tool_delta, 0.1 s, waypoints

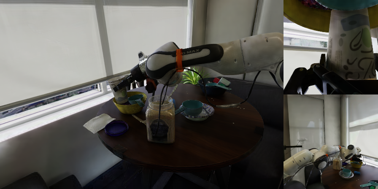R -140 265 774, -81 53 24, -29 -1 -96, 81. Camera 389, -3 38 93, 100 8 0

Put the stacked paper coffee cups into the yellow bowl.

R506497516502500499501
